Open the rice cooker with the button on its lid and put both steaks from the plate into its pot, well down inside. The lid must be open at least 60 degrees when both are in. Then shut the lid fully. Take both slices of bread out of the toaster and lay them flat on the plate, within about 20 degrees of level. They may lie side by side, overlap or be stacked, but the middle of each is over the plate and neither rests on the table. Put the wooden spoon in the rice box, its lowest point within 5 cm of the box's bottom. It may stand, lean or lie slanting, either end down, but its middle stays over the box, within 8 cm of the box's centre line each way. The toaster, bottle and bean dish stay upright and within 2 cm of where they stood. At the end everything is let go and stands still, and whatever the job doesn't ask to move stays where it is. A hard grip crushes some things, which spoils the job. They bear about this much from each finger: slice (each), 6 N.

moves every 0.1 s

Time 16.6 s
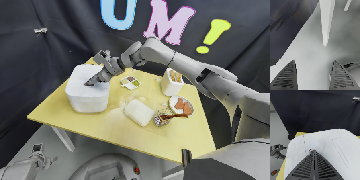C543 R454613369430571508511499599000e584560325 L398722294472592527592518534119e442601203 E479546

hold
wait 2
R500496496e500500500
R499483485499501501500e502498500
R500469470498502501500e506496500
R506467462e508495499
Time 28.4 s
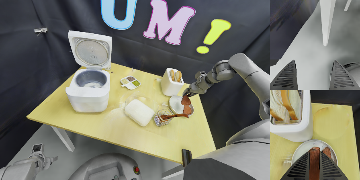C543 R625637396501594533600502493030e619555295 L398722294472592527592518534119e442601203 E479546

R439500509500493511490e495504508
R410495513501490515490e492505512
R389486513501487518490e490504516
R378476510501485520490e488503519
R372463506502484522490e487501521
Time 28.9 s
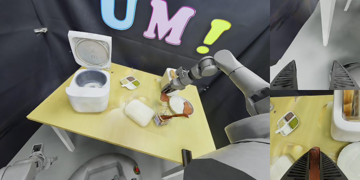C543 R581636396471592527596527510030e615556301 L398722294472592527592518534119e442601203 E479546

R374456497501484521490e487499521
R383453488500484520490e487496521
R399450485501485517490e488494520
R417453483500487514490e489493517
R439463483500490511490e491494514
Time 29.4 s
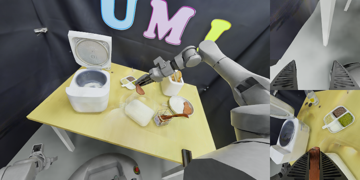C543 R524615385437577511575557533030e609555310 L398722294472592527592518534119e442601203 E479546

R463473492501494507490e495495509
R484490497500497503490e497498504
R495495502
R499498502
hold
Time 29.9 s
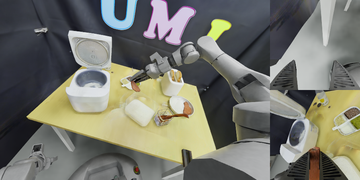C543 R518610384433573508571561536030e607554313 L398722294472592527592518534119e442601203 E479546

hold
hold
R492501502e497501503
R469499507502498501490e485505513
R438491514504495503490e468507525
R412485516506492503490e452504536
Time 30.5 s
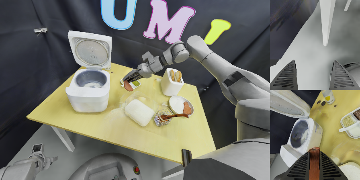C543 R502611385432573506569560541030e599555318 L398722294472592527592518534119e442601203 E479546

R397475515509490501490e442495541
R394467511512488499490e437485540
R404464507513488497490e439477535
R424467503512490497490e450475525
R451475503509494498490e469481514
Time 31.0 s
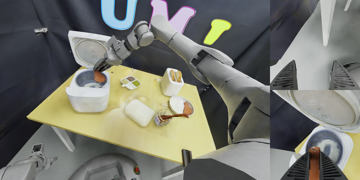C543 R460601386435576505561549562029e573549334 L398722294472592527592518534119e442601203 E479546

R479486504505498500490e487491506
R494494504
R499498503
R499498502
R499498502
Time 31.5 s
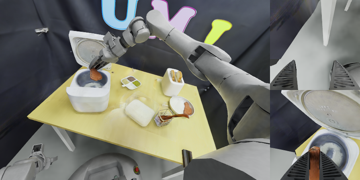C543 R456599387435576507561546565029e570547335 L398722294472592527592518534119e442601203 E479546

R500498502
hold
hold
R495505502502499497490e492497502
R485515507508496490490e475489507
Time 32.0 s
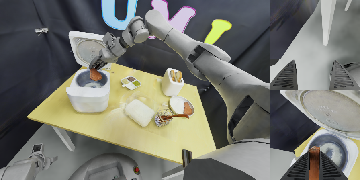C543 R456600387436576508561545565029e570547335 L398722294472592527592518534119e442601203 E479546

R476521516516492483490e457479510
R473512525522490480490e448471509
R476499529524490481490e452469505
R482490524518493488490e467476502
R490489512508497495490e485487500
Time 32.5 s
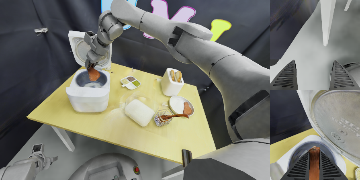C543 R447607399459587528559501581029e549535338 L398722294472592527592518534119e442601203 E479546

R497494504
hold
hold
R502501499
R502501499
hold
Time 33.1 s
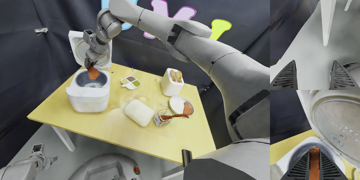C543 R447606399460587529559500581029e548535338 L398722294472592527592518534119e442601203 E479546

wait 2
R499511502e500506499
R497538506500501501490e496521496
R495570506e493537491
R496589500e490545486
R496584494e490542485
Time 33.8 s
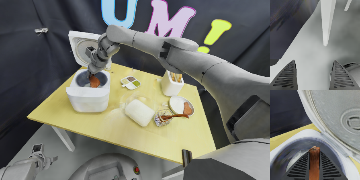C543 R446632403460586530559499581029e546546335 L398722294472592527592518534119e442601203 E479546

R496559491499499500490e492530488
R497527493e496514494
R497507497
R499501500
hold
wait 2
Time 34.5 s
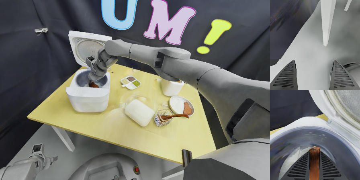C543 R445643401460587529558500581029e544553332 L398722294472592527592518534119e442601203 E479546

R500501500500500500540
R500500500500500500540
R500500500500500500540
R500500500500500500515
R499500500500500500506
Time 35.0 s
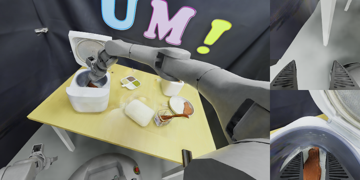C543 R445643401460587529558500581073e544553332 L398722294472592527592518534119e442601203 E479546

hold
hold
hold
R499488497499498501500e505494504
R498460488497493504500e519478512
R503429474495487506500e536459518
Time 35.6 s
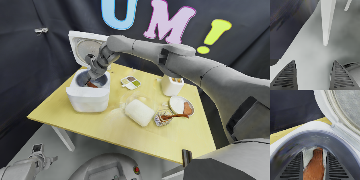C543 R444634395454586523552505585074e549548334 L398722294472592527592518534119e442601203 E479546

R512413463494484506500e545448517
R519418459494485504500e543450511
R518443470496490502500e530465505
R510474488499496501500e515484501
R505494497
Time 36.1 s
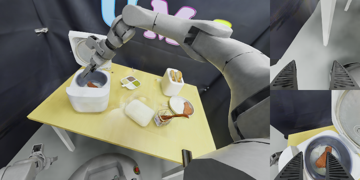C543 R450607382447584508535513593074e563532339 L398722294472592527592518534119e442601203 E479546

R502499498
R500498499
R500498499
hold
hold
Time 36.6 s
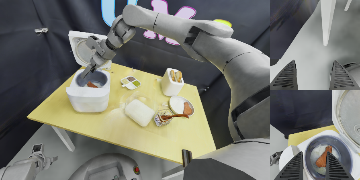C543 R450607381447584508535514593074e565532339 L398722294472592527592518534119e442601203 E479546

R508501502498501500500e505500500
R530506506494505500500e519500498
R558512511489509500500e537501494
R579513511485512502500e551502488
R589510508483515504500e558503482
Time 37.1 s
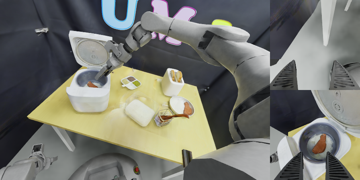C543 R473611384445584500546530584074e578532336 L398722294472592527592518534119e442601203 E479546

R589507502482516506500e559503476
R580503496483515507500e552502474
R563499495487513506500e541502476
R539497497493509504500e525501483
R517499498497504502500e511500492
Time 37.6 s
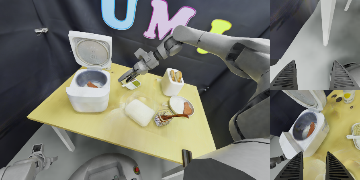C543 R503612383437578494557551564074e599533326 L398722294472592527592518534119e442601203 E479546

R504500498
hold
hold
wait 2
R507503504500501499500e500499500
R527514514499506496500e503498498
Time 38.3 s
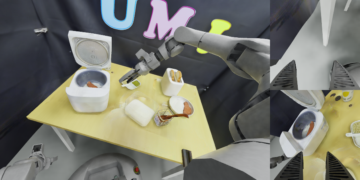C543 R506614383438578494559552562074e600533325 L398722294472592527592518534119e442601203 E479546

R557529527499512492500e508498494
R587540536499517488500e512497490
R614545537500520484500e515496488
R635544532500523482500e517495485
R651539521500524481500e518495483
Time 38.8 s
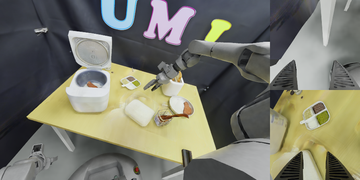C543 R551634396457590507584537540074e606532320 L398722294472592527592518534119e442601203 E479546

R659531509500523480500e517495482
R656522495499522480500e515496483
R644513484499520482500e514497483
R622505478500516484500e512498484
R593500479500512487500e510498487
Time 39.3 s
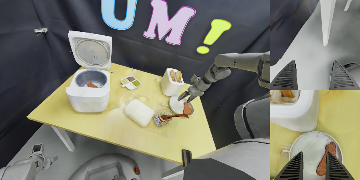C543 R630647390495599514600505503074e614530311 L398722294472592527592518534119e442601203 E479546

R556498487500507493500e505499494
R523497497500502497500e501500499
R506498501
hold
R501501498
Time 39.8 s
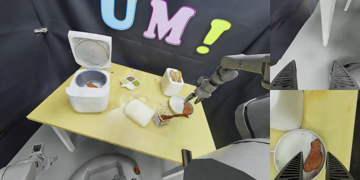C543 R640646389499599514600501499074e615530310 L398722294472592527592518534119e442601203 E479546

R501501498
R501501498
R501501498
hold
hold
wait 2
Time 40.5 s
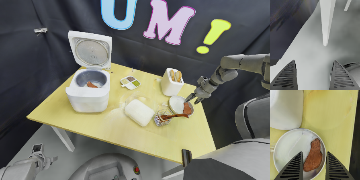C543 R640646388500599514600500499074e615530310 L398722294472592527592518534119e442601203 E479546

R500505500500500500486
R499509501500499500486
R497511503501498500495
R495510505
R495509504501498501500
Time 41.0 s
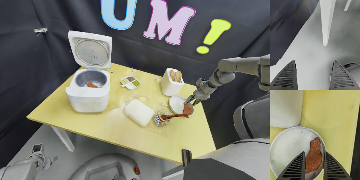C543 R640651388500599513600500501060e615532310 L398722294472592527592518534119e442601203 E479546

R496506503
R498505503
R499506504
R498506504
R497505504
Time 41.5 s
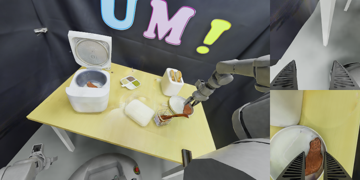C543 R640654388500599513600499502060e614533311 L398722294472592527592518534119e442601203 E479546

R497505504e496499506
R497504505e496498506
R498500509
R497501507
R498503502
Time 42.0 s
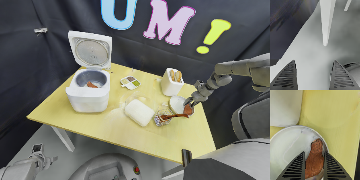C543 R640656388500599513600500502060e613533312 L398722294472592527592518534119e442601203 E479546

R498503503
R498503504
R497502504
R497502504
R497502505
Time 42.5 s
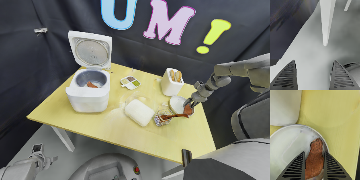C543 R640657388500599513600499502060e612534313 L398722294472592527592518534119e442601203 E479546

R497502505
R497502504
R497502504
R498502504
R498502504
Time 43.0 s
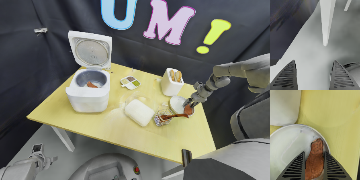C543 R640659388500599513600500502060e612535313 L398722294472592527592518534119e442601203 E479546

R497501504
R497500504
R497500505
R497499505
R497499504
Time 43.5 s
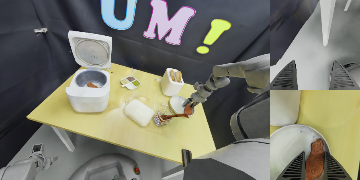C543 R640659389500599513600500502060e612536313 L398722294472592527592518534119e442601203 E479546

R497499503
R498499502
hold
hold
R501500500500500500460
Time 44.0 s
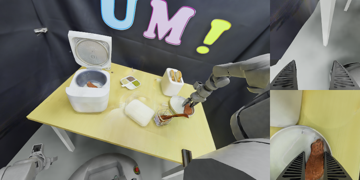C543 R640659389499599514600500503051e612536313 L398722294472592527592518534119e442601203 E479546

R501500500500500500460
R500499500500500500460
R500500499499500500460
R500500499499500500460
R500501498
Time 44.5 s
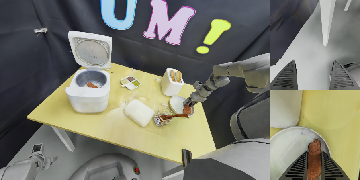C543 R640659390499599514600500503042e611536314 L398722294472592527592518534119e442601203 E479546

hold
hold
hold
hold
hold
R499493501501502502490e502496498
